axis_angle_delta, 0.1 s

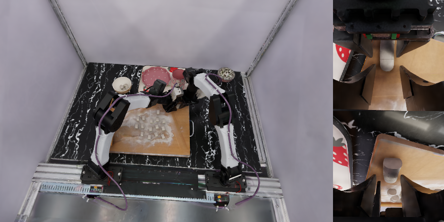R 417 -78 45, -4 14 -99, -95 -31 0, 45. L 399 -45 50, 25 -78 -58, -95 -30 0, 45. Camera -162 1 934, 51 0 -86, 4 -100 2

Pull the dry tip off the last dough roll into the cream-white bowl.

right position: -0.5 -0.2 -1.1; rotation: -0.38 0.92 0.01 1.5; gripper: 4.5
left position: 0.3 -0.5 -0.8; rotation: -0.50 -0.70 -0.51 0.3; gripper: 4.5
